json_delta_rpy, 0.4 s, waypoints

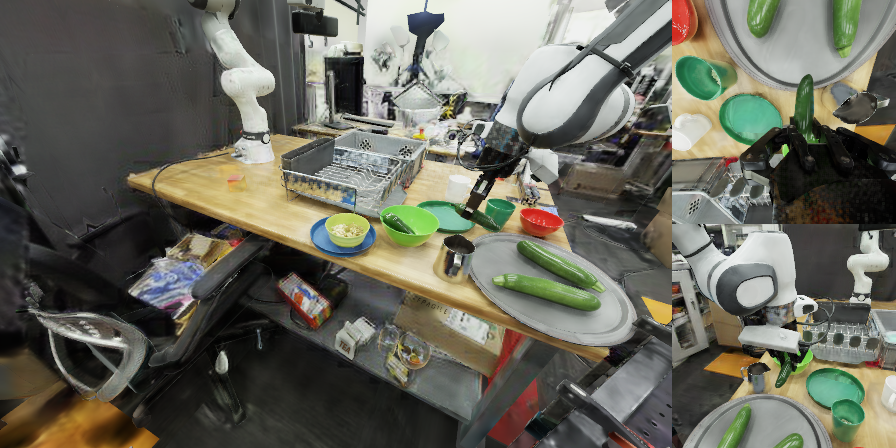R 544 -27 119, 15 4 -99, -45 89 -3, 32. Camera 197 529 436, 75 -39 -54, -45 -89 2

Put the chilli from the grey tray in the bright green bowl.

{"arm": {"position": {"x": 125.1, "y": 79.5, "z": 18.3}, "rotation": {"roll": 7.0, "pitch": -11.0, "yaw": -11.4}, "grip": 0.35}}
